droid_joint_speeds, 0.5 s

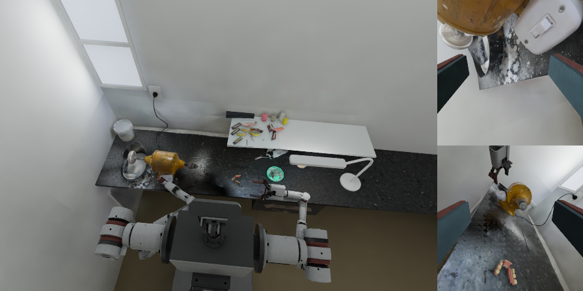R joints 103 -74 -83 -76 104 96 -133, 389 -183 141, 7 100 0, 71 -5 71, 76. L joints -87 -90 155 -118 71 125 1, 396 352 107, 52 67 -53, -16 -53 -83, 76. Camera -186 -13 1389, 57 3 -82, 8 -100 2

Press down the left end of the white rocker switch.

[0.00, 0.00, 0.00, 0.00, 0.00, 0.00, 0.00, 0.03, 0.03, -0.03, -0.01, -0.01, 0.04, -0.03, 0.04, 0.00]
